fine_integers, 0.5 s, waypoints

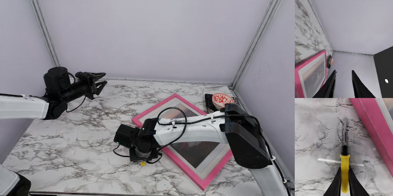R 195 24 14, 34 4 -94, 17 -99 2, 16. L 405 199 247, 77 -63 -6, 12 4 99, 37. Camera -167 24 640, 76 -2 -65, 1 -100 4
19508,2392,1443,-30702,-2633,-5410,1581,40506,19949,24673,14649,7944,5957,3716

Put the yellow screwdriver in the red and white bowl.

21479,-332,8754,-30648,-2485,-5800,901,40504,19946,24663,14651,7944,5956,3820
